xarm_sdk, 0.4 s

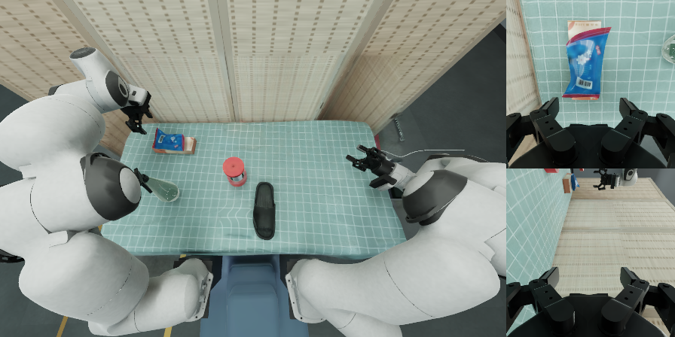R 509 -455 197, 57 82 0, 0 0 100, 85. L 636 472 224, -1 1 -100, -100 6 1, 85. Camera 150 -21 876, 38 1 -92, 1 -100 -1
right.set_servo_cartesian([509.5, -455.5, 197.4, 90.0, -0.3, 145.0])
right.set_gripper_position(850)
left.set_servo_cartesian([636.3, 471.8, 224.3, 179.3, 0.6, -93.5])
left.set_gripper_position(845)

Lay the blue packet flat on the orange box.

finish()
